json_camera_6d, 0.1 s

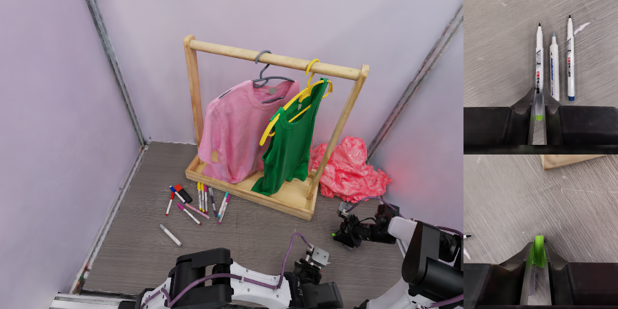R 398 307 877, -62 15 77, 58 -58 57, 13. L 230 402 762, 37 -4 93, 87 37 -33, 9. Camera 864, 1 -69 -73
{"right": {"position": [0.398, 0.307, 0.877], "rotation": [-0.529, -0.804, -0.271, 0.582, -0.577, 0.573], "gripper": 0.013}, "left": {"position": [0.230, 0.402, 0.762], "rotation": [0.333, -0.927, -0.174, 0.867, 0.373, -0.331], "gripper": 0.009}}

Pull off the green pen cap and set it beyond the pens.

{"right": {"position": [0.401, 0.301, 0.884], "rotation": [-0.505, -0.813, -0.289, 0.595, -0.571, 0.566], "gripper": 0.000}, "left": {"position": [0.237, 0.408, 0.770], "rotation": [0.314, -0.935, -0.165, 0.875, 0.352, -0.332], "gripper": 0.000}}
